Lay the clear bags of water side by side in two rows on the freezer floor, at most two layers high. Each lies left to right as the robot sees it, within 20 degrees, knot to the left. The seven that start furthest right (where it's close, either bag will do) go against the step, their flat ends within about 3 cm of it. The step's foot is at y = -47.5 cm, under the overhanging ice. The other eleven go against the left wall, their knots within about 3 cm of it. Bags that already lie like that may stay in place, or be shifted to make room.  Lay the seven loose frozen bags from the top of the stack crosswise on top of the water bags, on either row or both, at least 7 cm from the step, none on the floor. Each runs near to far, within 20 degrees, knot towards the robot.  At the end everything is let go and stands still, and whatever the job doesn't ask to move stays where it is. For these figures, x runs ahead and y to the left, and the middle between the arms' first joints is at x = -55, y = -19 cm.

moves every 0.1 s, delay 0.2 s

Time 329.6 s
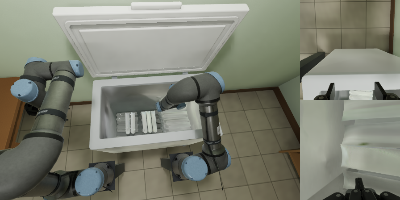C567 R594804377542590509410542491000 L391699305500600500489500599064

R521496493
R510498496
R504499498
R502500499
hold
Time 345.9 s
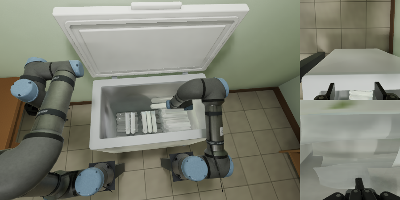C567 R585827390492597521401495488000 L391699305500600500489500599064

R506488501
R506484499
R504480497
R502477496
R502475495
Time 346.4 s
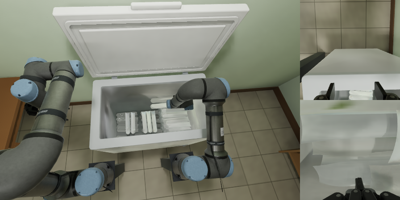C567 R586825390491597521401493488000 L391699305500600500489500599064

R501480496
R501479496
R501479496
R501477495
R501476495
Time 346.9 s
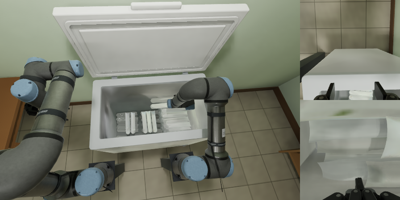C567 R586818389491597521401493488000 L391699305500600500489500599064

R501475495
R501480496
R497481497501500500540
R493482498501500500540
R491484499501500500540
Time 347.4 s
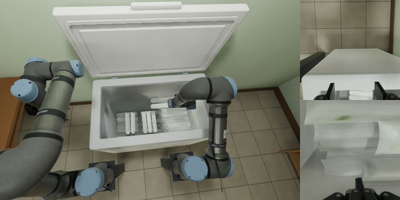C567 R586813387491597521401493488000 L391699305500600500489500599064

R492488500501500500540
R495491500500500500540
R497494501500500500539
R499496501500500500525
R499497501500500500524
